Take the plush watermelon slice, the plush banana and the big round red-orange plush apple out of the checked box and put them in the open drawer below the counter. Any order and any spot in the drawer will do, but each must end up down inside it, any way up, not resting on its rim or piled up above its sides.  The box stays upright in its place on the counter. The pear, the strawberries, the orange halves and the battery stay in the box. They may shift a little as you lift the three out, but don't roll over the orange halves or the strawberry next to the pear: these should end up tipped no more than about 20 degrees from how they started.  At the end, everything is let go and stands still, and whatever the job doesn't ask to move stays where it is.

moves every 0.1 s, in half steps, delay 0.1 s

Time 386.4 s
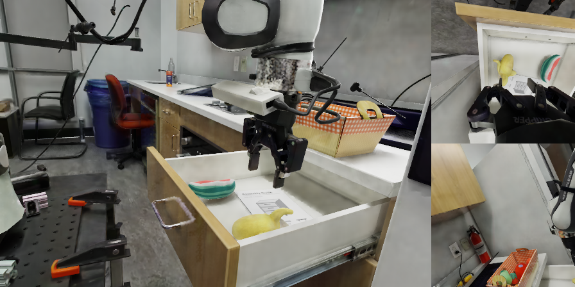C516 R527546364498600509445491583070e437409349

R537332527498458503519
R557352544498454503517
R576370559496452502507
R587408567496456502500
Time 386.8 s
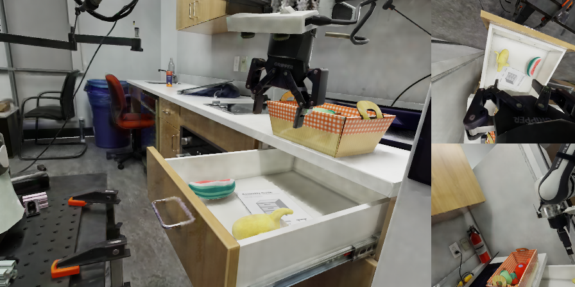C516 R532521370496599510430490570089e429405344

R590444569493462502500
R593472566492466504500
R596498569492468504500
R599512571494468505500
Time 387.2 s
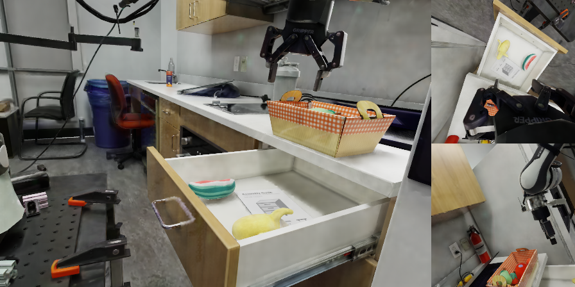C516 R541510379495600508418491557089e433407348

R600518577494468505500
R599526581496468505500
R600530584498468506500
R599534585498468506500
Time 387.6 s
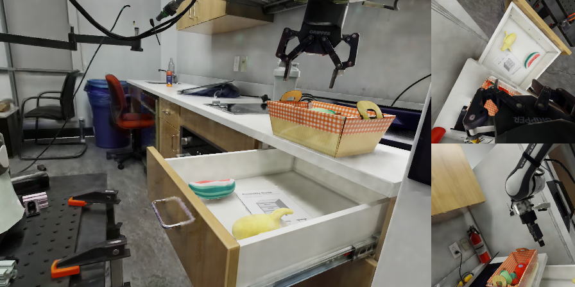C516 R551510388494600505411492544089e443413355

R599534585499470504500
R594536582501472506500
R587536574501474506500
R577534564501478506500
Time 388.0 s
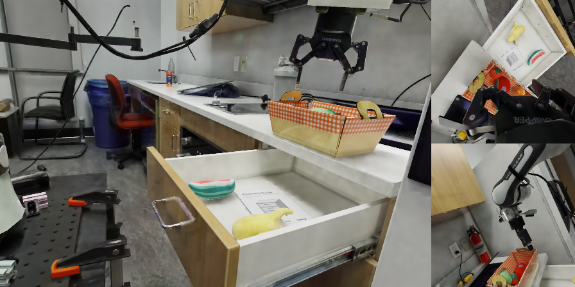C516 R561512398493600502405492532089e453421361

R559532548502484504500
R551530542504488505500
R541528538504492505500
R538526536504494505500
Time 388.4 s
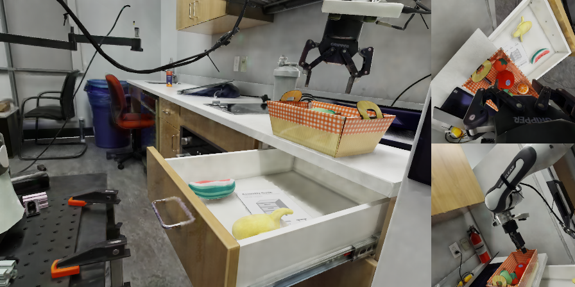C516 R567513403492600501404492526089e460427365

R535526536504496505500
R531528535504496505500
R529530534504496505500
R528530533505496504500
